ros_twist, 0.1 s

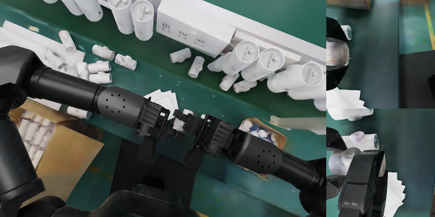R 305 -43 92, 22 27 -94, 13 94 30, 43. L 229 -29 97, -7 -46 -88, 12 88 -47, 45. Camera 264 29 764, 7 2 -100, 23 -97 0

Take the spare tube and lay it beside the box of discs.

right_twist: {linear: {x: 0.000, y: 0.000, z: 0.000}, angular: {x: 0.00, y: 0.00, z: 0.00}}
right_gripper: {position: 0.000}
left_twist: {linear: {x: 0.000, y: 0.000, z: 0.000}, angular: {x: 0.00, y: 0.00, z: 0.00}}
left_gripper: {position: 0.056}
